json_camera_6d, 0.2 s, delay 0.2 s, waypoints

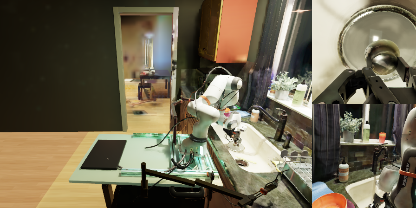R 778 377 1667, 22 88 41, -12 -39 91, 43. Camera 781, 0 -93 -36
{"arm": {"position": [0.778, 0.377, 1.667], "rotation": [-0.967, 0.254, -0.018, -0.120, -0.393, 0.912], "gripper": 0.043}}

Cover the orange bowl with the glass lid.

{"arm": {"position": [0.764, 0.333, 1.645], "rotation": [-0.967, 0.254, -0.022, -0.124, -0.394, 0.911], "gripper": 0.003}}
